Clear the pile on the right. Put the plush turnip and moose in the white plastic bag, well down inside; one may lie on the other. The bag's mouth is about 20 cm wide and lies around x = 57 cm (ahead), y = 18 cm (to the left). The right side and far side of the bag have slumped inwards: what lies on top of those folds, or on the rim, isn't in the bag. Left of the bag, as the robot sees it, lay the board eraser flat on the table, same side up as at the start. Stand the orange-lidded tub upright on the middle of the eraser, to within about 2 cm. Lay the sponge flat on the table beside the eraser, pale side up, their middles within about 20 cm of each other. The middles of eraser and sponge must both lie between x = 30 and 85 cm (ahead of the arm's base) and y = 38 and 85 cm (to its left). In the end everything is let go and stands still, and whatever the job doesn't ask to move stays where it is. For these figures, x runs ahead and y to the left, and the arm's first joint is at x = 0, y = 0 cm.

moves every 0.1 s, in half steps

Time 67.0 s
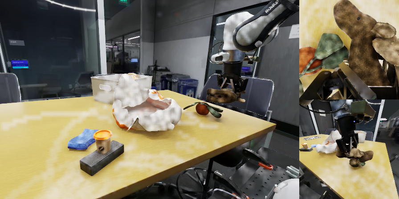C515 R598542423516598512542504409055e634424319

R416474479496516500490
R418478482496516498490
R418484485496518498490
R418486485496520498490
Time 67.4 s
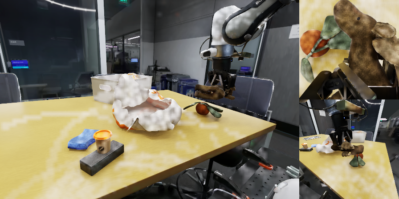C515 R584539421517598511535505406055e631423321

R416490486495520496490
R417492488495520496490
R415496489495520496490
R415498489494520497490
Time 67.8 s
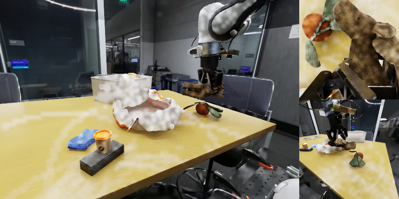C515 R570537418518598510526505404055e625422325

R415500489494520497490
R416500490495518496490
R416500490495518496490
R414502491495518496490
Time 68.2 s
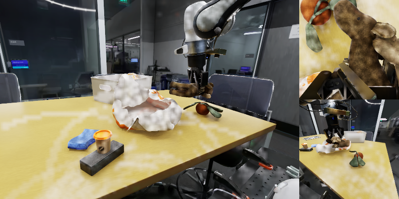C515 R556537417518598508518504402055e617422330

R414502491495520496490
R414504491495520496490
R414504491494520494490
R414506491494520494490
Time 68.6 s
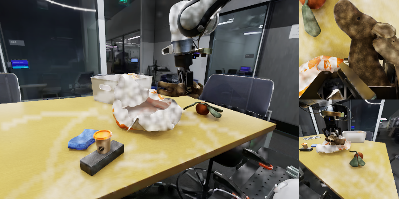C515 R542537415519598506509504400055e608422334

R414506491495520496490
R413508492495518496490
R414508491495518496490
R414508491495518496490
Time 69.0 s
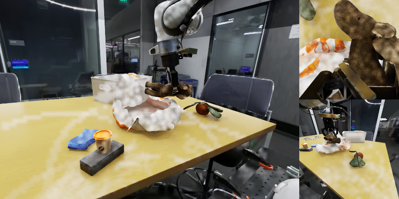C515 R528538413520598504501504400055e599424338

R413508492495518496490
R414510494495518496490
R414510494494518494490
R414512494494518494490
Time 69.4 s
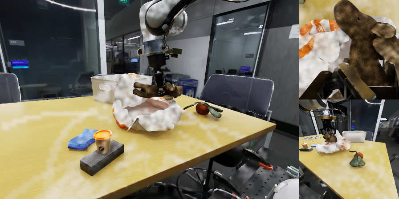C515 R515539411520598502493503400055e589428341

R414516494495520496490
R414520494495522496490
R429540497495518496490
R444558499495512496490
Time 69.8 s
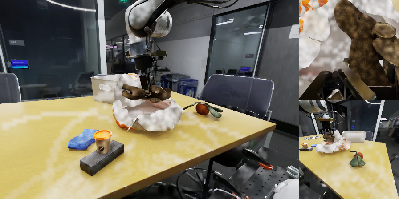C515 R502543409521598500484503401055e579433345

R469578502495508496490
R487590505495506496490
R495594507
R499586507
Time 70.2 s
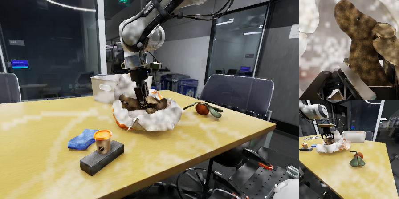C515 R499555409523597498483502402055e572438348

R501568506
R503554505
R505544504
R506538506
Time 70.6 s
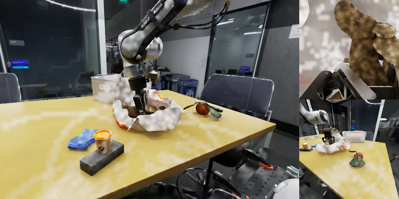C515 R498564409524597498483502402055e569441350

R507534505
R509530504
R509526504
R511524503
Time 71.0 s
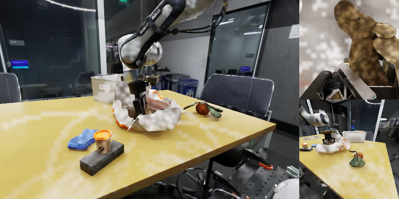C515 R498568409524597498483502402055e567443350

R511524503
R511524503
R511520503
R511514503
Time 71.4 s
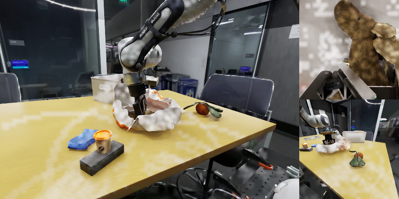C515 R498570409524597498483502402055e566444351

R511508503498502504529
R511504503498502504529
R513504502498502504529
R513502502498502501522
